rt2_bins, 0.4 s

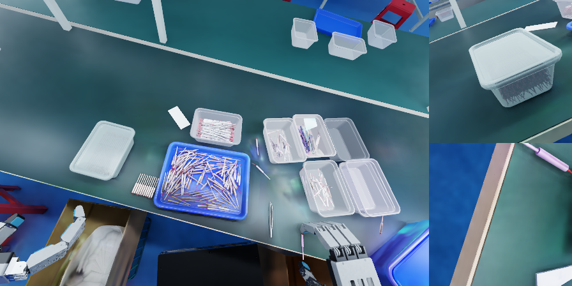R 227 -292 17, 15 5 -99, -84 54 -10, 75, tips -101 -53 143, -122 -145 145, -94 -161 142, -67 -177 139. L 391 472 107, 94 -1 -35, -1 -100 1, 107, tips -104 45 145, -136 173 142, -106 187 141, -75 199 139. Camera 348 62 631, 41 -12 -90, -9 -99 10

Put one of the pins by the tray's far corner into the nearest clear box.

0 128 128 125 128 128 128 113 128 128 128 128 128 128 128 128 128 128 128 128 128 128 128 128 128 128 64 128 128 128 128 128 128 128 128 128 128 128 128
